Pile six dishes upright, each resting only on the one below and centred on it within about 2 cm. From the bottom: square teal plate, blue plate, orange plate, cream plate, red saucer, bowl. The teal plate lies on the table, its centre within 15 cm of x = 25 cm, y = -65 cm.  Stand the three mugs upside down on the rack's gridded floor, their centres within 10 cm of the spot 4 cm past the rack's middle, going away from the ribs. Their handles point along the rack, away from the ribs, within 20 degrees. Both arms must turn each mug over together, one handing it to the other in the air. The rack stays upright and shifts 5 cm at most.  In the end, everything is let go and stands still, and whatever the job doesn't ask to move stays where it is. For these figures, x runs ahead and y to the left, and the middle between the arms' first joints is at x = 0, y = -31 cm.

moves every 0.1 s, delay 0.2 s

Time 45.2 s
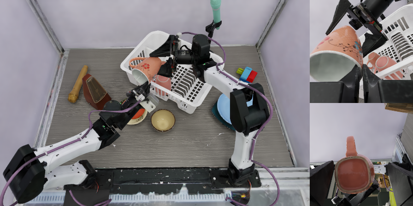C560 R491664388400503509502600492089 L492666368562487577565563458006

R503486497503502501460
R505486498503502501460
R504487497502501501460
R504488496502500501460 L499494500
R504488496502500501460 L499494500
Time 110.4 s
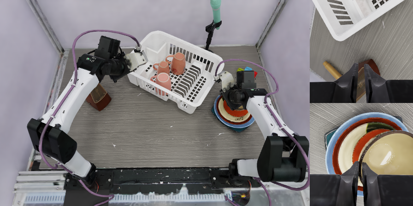C560 R578714372489584553583479552015 L463678389533577555540542418012

R501513492494501501500
R500511492494500501500
R500501489495500501500
R500492487496500500500
R501481483
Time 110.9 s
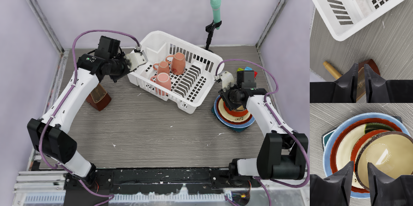C560 R579716372489585551584480551024 L463678389533577555540542418012

R502470482
R504455480
R505446477503500500500
R504444468
R503445461
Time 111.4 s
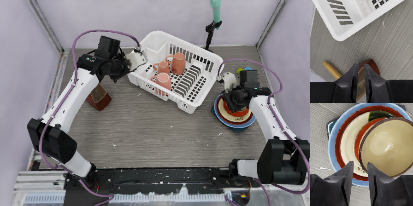C560 R580710367489587549584482551024 L463678389533577555540542418012

R502448455
R502450452497498500500
R501466462497498500500
R499481472496498500500
R497494482496498500500
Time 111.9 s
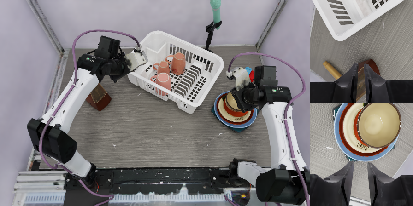C560 R582690356490585552585480549024 L463678389533577555540542418012

R497497489497498500500
R498495494
R498494496
R499493497
R499494499
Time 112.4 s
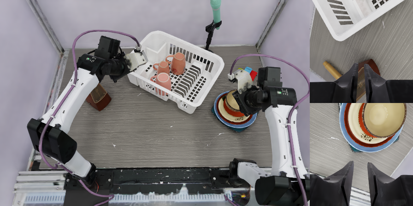C560 R582688351489587548584482551024 L463678389533577555540542418012

R499496499
R499498499
hold
hold
hold
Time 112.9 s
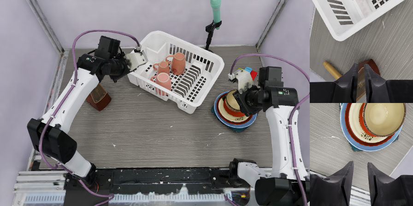C560 R582687350489586549584482552024 L463678389533577555540542418012

hold
hold
hold
hold
hold
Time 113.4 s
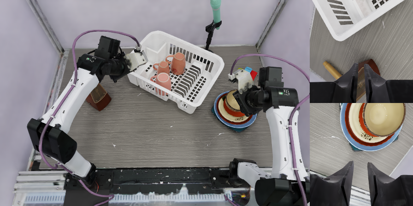C560 R582687350489586549584481552024 L463678389533577555540542418012

hold
hold
hold
hold
hold
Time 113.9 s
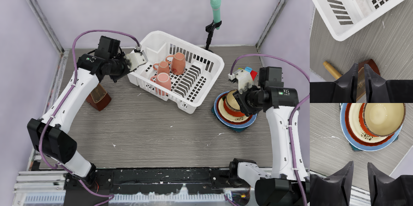C560 R582687350489586549584481552024 L463678389533577555540542418012

hold
hold
hold
hold
hold
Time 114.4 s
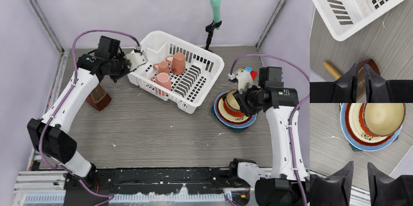C560 R582687350489586549584481552024 L463678389533577555540542418012

done
